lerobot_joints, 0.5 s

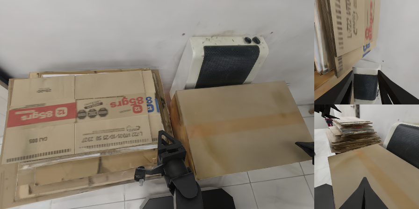R joints -2 41 6 -75 -14 63 -20, 364 -268 154, 46 87 -20, 88 -47 1, 0. L joints -3 -5 -2 119 103 50 19, 420 237 212, 89 17 -41, 41 5 91, 39. Camera 315 322 733, 38 -15 -92, -12 -99 11
{"right_j1.pos": -1.6, "right_j2.pos": 41.1, "right_j3.pos": 6.1, "right_j4.pos": -75.4, "right_j5.pos": -13.6, "right_j6.pos": 63.3, "right_j7.pos": -19.9, "right_grip.pos": 0, "left_j1.pos": -2.8, "left_j2.pos": -5.4, "left_j3.pos": -1.9, "left_j4.pos": 118.9, "left_j5.pos": 103.1, "left_j6.pos": 49.7, "left_j7.pos": 19.5, "left_grip.pos": 39}

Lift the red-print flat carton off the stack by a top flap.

{"right_j1.pos": -1.6, "right_j2.pos": 41.1, "right_j3.pos": 6.1, "right_j4.pos": -75.4, "right_j5.pos": -13.6, "right_j6.pos": 63.3, "right_j7.pos": -19.9, "right_grip.pos": 0, "left_j1.pos": -4.0, "left_j2.pos": -2.8, "left_j3.pos": -1.5, "left_j4.pos": 116.7, "left_j5.pos": 102.6, "left_j6.pos": 45.2, "left_j7.pos": 23.1, "left_grip.pos": 40}
